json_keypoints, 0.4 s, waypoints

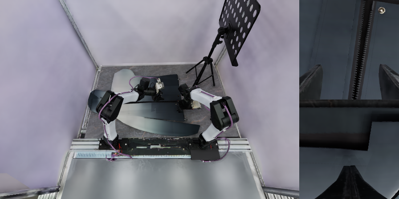R 250 -164 41, 0 1 -100, -100 -4 0, 0. L 342 -42 98, 15 -91 -40, -99 -16 0, 50. Camera -174 23 944, 50 3 -87, 1 -100 -3
{"right": {"points": [250.2, -165.7, 161.4, 260.4, -163.9, 41.4, 240.4, -164.7, 41.4]}, "left": {"points": [324.3, 66.8, 145.3, 307.2, -47.5, 97.6, 376.6, -36.3, 97.5]}}

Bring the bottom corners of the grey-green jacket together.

{"left": {"points": [320.6, 47.4, 133.2, 299.2, -71.4, 100.9, 368.5, -63.2, 100.3]}}
